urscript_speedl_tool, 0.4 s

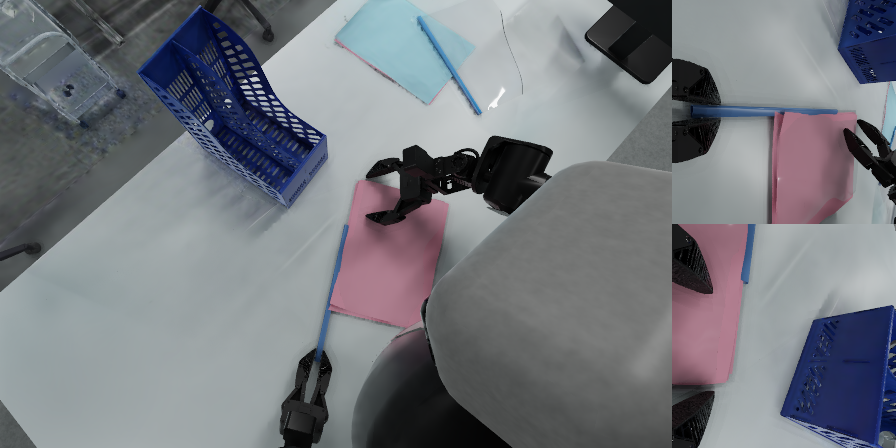R 66 856 260, -77 64 -1, 3 5 100, 92. L -38 846 -97, 18 58 79, 98 0 -22, 12. Camera 860, 0 98 22, 100 0 0

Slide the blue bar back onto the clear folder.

speedl(in_tool([0.000, 0.000, 0.000, 0.00, 0.00, 0.00]), a=5) # right
rq_move(0) # right
speedl(in_tool([0.010, 0.001, 0.015, 0.00, 0.00, 0.00]), a=5) # left
rq_move(255) # left
